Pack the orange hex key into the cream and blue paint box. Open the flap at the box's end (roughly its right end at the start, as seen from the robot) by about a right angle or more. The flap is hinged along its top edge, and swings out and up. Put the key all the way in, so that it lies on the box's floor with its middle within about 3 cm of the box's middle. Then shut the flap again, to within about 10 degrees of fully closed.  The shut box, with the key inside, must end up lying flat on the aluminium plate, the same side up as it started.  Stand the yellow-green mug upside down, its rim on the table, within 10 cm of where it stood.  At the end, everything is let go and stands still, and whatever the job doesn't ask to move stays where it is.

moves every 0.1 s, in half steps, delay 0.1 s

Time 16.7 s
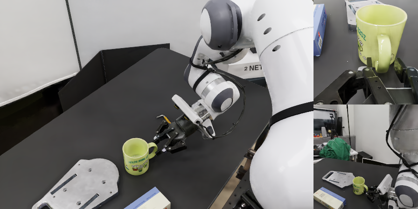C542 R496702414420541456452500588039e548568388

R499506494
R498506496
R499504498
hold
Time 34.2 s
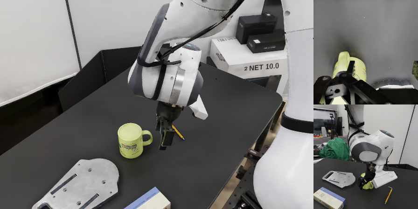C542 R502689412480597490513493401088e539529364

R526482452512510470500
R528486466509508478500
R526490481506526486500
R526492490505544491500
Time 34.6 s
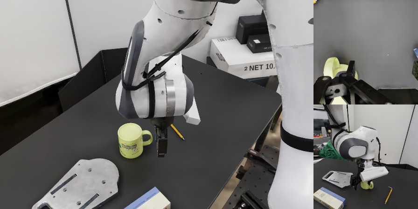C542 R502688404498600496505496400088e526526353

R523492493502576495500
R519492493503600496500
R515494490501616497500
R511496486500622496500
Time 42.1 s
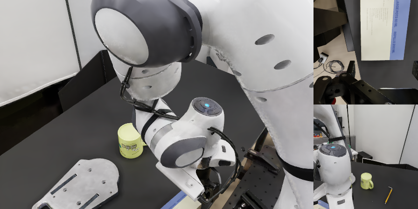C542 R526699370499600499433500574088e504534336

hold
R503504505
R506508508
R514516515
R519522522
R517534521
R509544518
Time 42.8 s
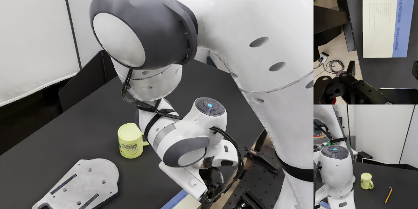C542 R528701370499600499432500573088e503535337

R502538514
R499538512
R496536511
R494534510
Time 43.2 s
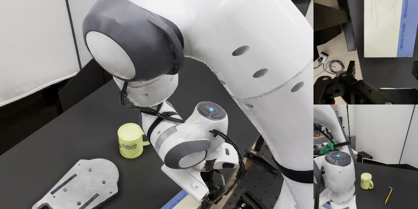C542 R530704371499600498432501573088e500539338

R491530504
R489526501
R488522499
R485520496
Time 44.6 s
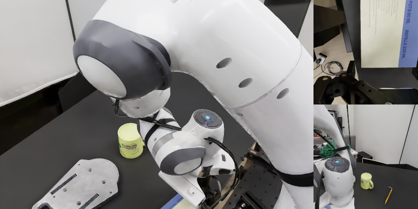C542 R528710371499600499432500573088e496545337

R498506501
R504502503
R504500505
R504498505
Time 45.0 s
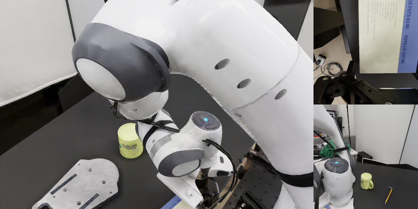C542 R527711370499600499432500573088e496546338

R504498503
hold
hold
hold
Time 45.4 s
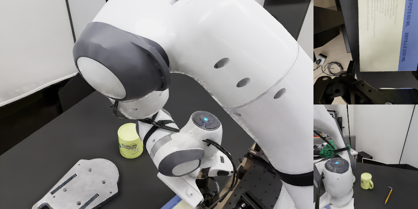C542 R527711370499600499433500574088e496546338

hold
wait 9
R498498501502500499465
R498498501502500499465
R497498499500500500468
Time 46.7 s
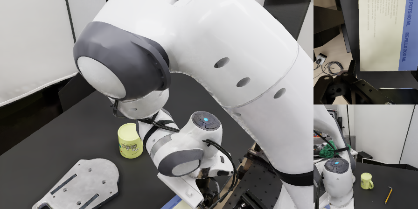C542 R528711370499600499433500574085e496546338

R497498499500500500477
R499498498499500498481
R499498498499500498481
R499498498500500500481
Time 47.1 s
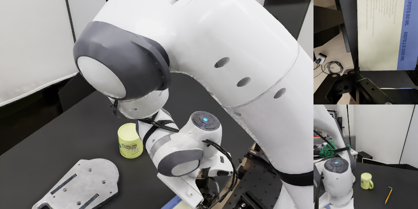C542 R527711371500600500433500574072e496546338

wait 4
R501484502
R500468504
R503468534500506500490
R505470562498510501490
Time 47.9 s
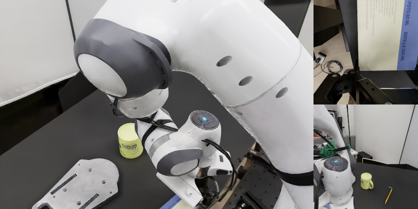C542 R527710371500600500432500573072e497545339

R509476584498516501490
R513486600498520501490
R514494608499522503490
R514500608501522502490
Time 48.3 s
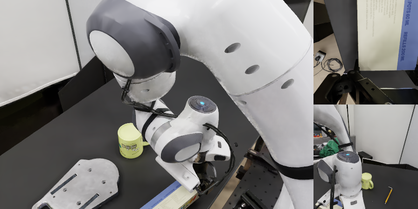C542 R527706380501600500435501576072e501542342

R512502581500516500490
R510506577500516500490
R510508580497516499490
R510512586497516499490
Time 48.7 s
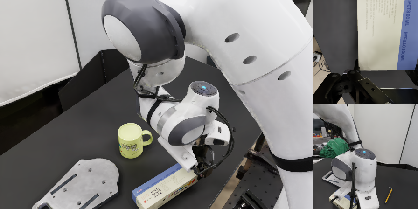C542 R528705394499600501442499581072e505542349

R511516573496514500490
R512524563496514500490
R514530553493512499490
R514532547493512499490
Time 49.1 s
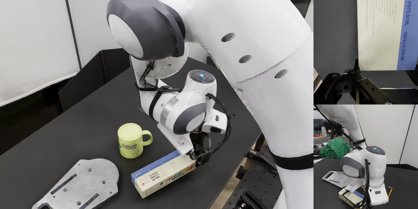C542 R528703406500600503447498585072e507543352

R513532540493510499490
R514532533494508501490
R513530527494508501490
R512526521494506501490
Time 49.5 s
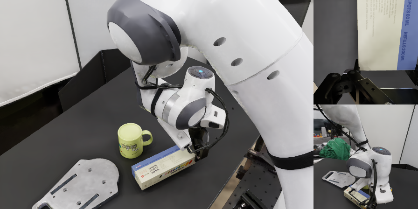C542 R529705412500600503451498587072e506546354

R511530513493504499490
R510534506493504499490
R509538500491502500490
R508536498492502502490
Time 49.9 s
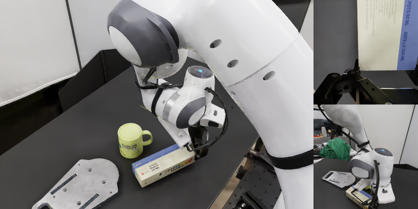C542 R529706415500600503452498587072e506547355

R508532498492502502490
R506530499494502501490
R504526500494504501490
R504524498495504503490
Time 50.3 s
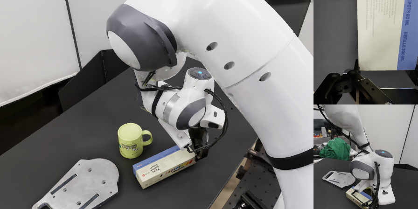C542 R530708415501600502451498587072e505549356

R504522498495504503490
R505522497495504503490
R505522497495504503490
R504520498495502503490
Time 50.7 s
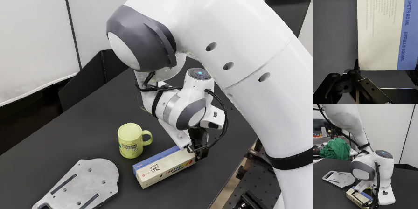C542 R530708415501600502452499588072e505550356

R502516499
R500510500
hold
hold
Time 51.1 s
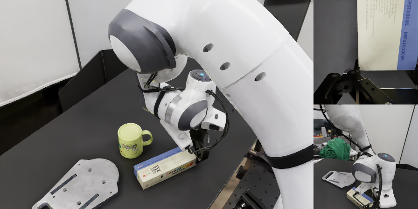C542 R531711415500600500453500588072e506552358

hold
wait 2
R502496499505500491490
R504494500507500483490
R510490502516500468490
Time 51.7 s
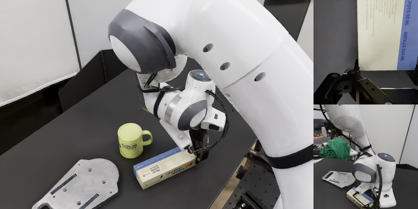C542 R530711415500600500453500588072e506552358

R517490503523500456490
R523488502528500449490
R529488501530498443490
R533484504532498442490
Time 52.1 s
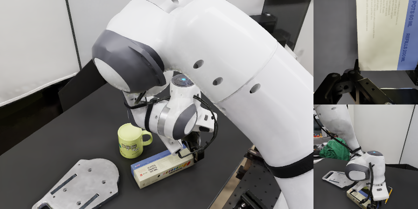C542 R530711415516598508454501589072e497556349

R536482509531496441490
R537482511532496442490
R537482513532496442490
R536482514528496449490
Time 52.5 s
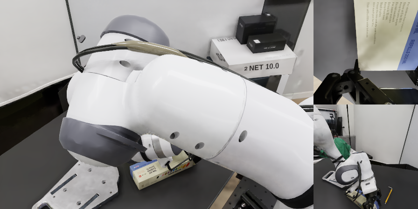C542 R531709415540589520454501589072e485570328

R534484515524498453490
R528486517520498464490
R524488517516500473490
R521490516509500482490e502544472
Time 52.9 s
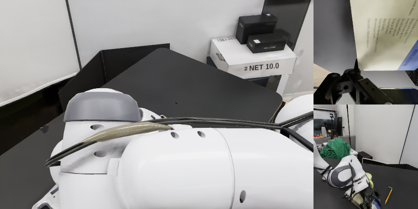C542 R533708415555578529453500588072e481585310

R519492515506502488490e502522495
R513494514502502495490
R508494512
R505496511500502500516
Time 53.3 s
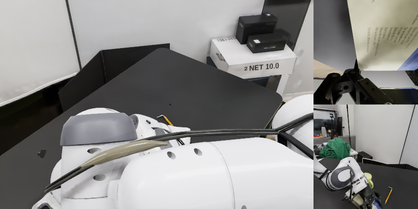C542 R535708416561572533452500588072e481590305

R503496510500502500516
R499496507500500500516
R496494506500500500509
R493492503
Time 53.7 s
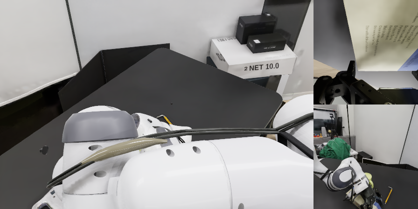C542 R537708417561572532453501588087e481590307

R494492501
R496492500
R496494497
R498496496
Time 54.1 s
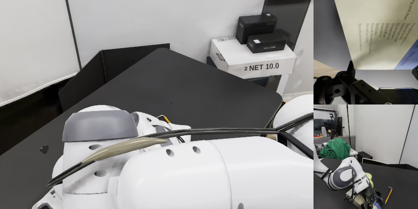C542 R536708418561572532453501588088e481590307

R497496495
R497498495
R498496496497500508500
R500496496492500515500
R503496496483500530500
R504498498477500544500
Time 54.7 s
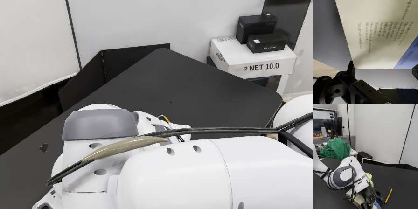C542 R536707418560573532453501588088e481588310

R504498498472500553500
R499492498471502559500
R491484500472502562500
R486480498474500561500
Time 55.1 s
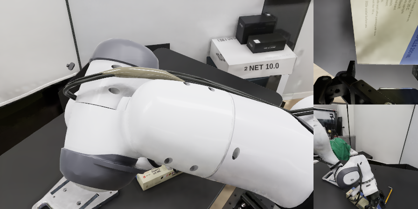C542 R538709418545587520453503588088e485572330

R483476497476500560500
R483476497477498558500
R487478495480498554500
R486484489480498554500
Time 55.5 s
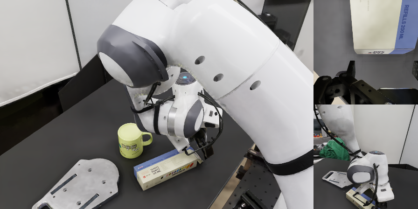C542 R538708419518598506454503589088e503553356

R485490487477498553500
R483494488477498553500
R481496493479498552500
R480500496480498552500
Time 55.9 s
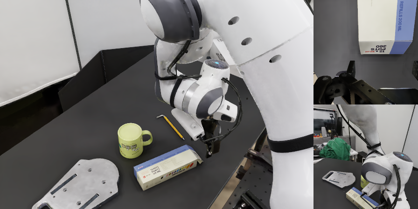C542 R538706417493599492454503589088e520545367

R481504498480500552500
R482506500480500552500
R485510501480500552500
R487514502480498550500
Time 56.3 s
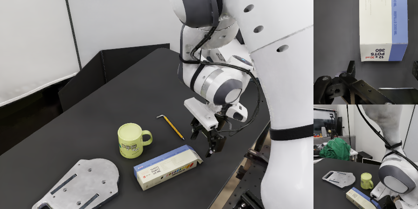C542 R536705416470594482454502589088e531544372

R489522501477496549500
R488528499477496549500
R489534501477498549500
R487536502479498548500
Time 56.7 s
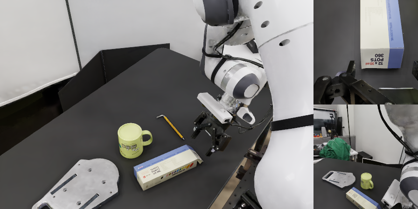C542 R535703415445578470454502589088e543549380

R488536503481498544500
R488536503483498539500
R487534506490498529500
R487530506493496521500
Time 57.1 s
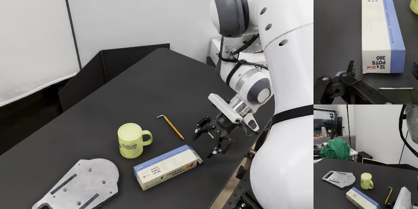C542 R534704415430561463455502589088e552559386

R487526506498496514500
R487522506500496509500
R487520506501498506500
R488518503
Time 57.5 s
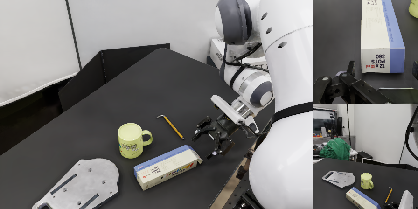C542 R534705415427555460454502589088e555564388

R490518503
R494518501
R498514501
R501508502
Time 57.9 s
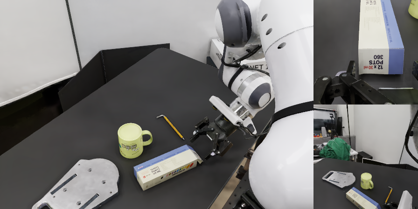C542 R533707415426554460453501588088e556566388

hold
hold
hold
hold
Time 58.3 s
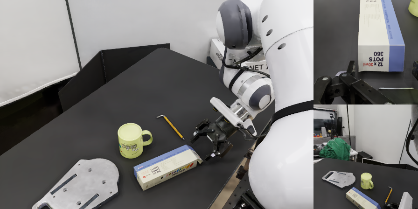C542 R533708415426554460453501588088e557567388

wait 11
R500498496
R500500496
hold
hold
hold
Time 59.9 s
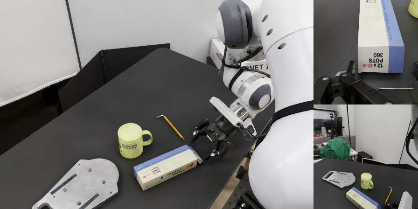C542 R533707415426554460453501588088e557567388

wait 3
R500502500
R498504496
R497506493
R493510490
R494510492
R492512493
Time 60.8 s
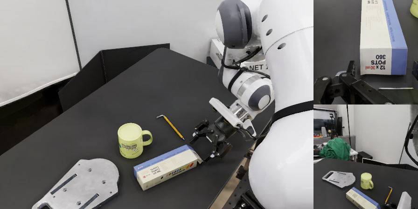C542 R532707414426553460453501588088e556567388

R494512496
R496512500
R497510504
R496510506
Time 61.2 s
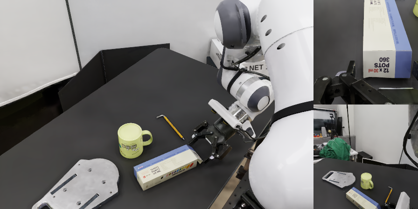C542 R532708412426553459452502588088e556567388

R496508506
R494506505
R495506504503502501465
R496504502502502499465
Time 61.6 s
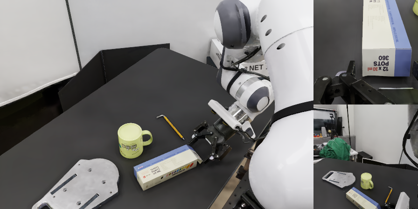C542 R531709413426554460453501588086e555567388

R498502501500500500468
R500502500500500500477
R500500500500500500482
R500500500500500500482
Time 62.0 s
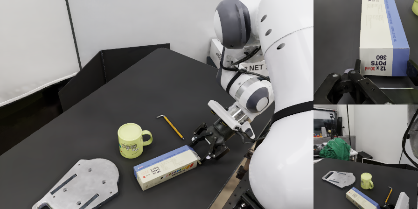C542 R531709413426554461453500588071e555567388

R500500500500500500482
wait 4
R501498502505500491490
R504494503508500485490
R506490504515500471490
R510486506522500458490
R512484507526500452490
R512484507528500449490
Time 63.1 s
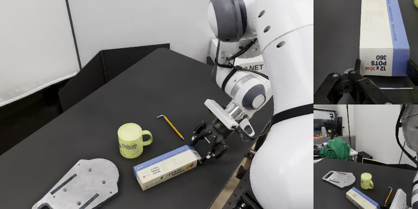C542 R532709414433566465453500588071e550560386

R515482504526500448490
R516482501526502448490
R518480500524502448490
R518480500525504450490
